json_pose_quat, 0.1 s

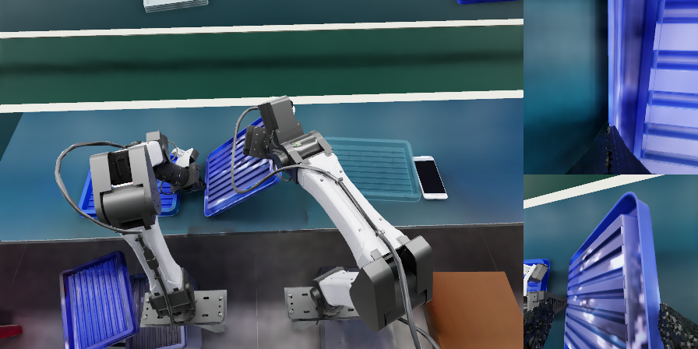R 348 -35 234, 65 23 -73, -1 -95 -31, 80. L 348 152 13, 10 -57 -82, 0 -82 57, 0. Camera -100 -16 846, 50 -1 -86, -3 -100 -1
{"right": {"position": [0.348, -0.035, 0.234], "rotation": [0.143, -0.928, 0.059, -0.339], "gripper": 0.080}, "left": {"position": [0.348, 0.152, 0.013], "rotation": [0.297, 0.954, 0.016, 0.045], "gripper": 0.000}}

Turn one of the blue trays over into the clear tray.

{"right": {"position": [0.329, 0.015, 0.264], "rotation": [0.173, -0.927, 0.062, -0.326]}}
